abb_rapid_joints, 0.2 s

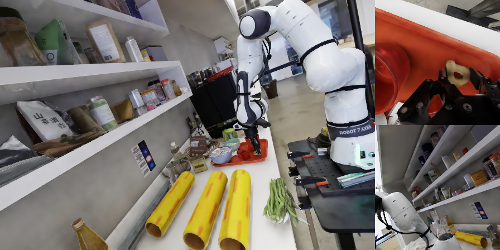R joints -37 24 -1 -145 -1 169 -52, 356 -266 32, -1 1 -100, -28 96 1, 45. Camera 239 763 543, 41 -89 -20, -87 -32 -37
MoveAbsJ [-36.6,24.2,-0.7,-144.8,-1.1,168.6,-51.7], vmax, fine, tool0;
g_MoveTo 45.1;

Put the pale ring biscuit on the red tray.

MoveAbsJ [-36.4,28.1,-0.9,-141.6,-1.7,170.4,-52.3], vmax, fine, tool0;
g_MoveTo 44.2;
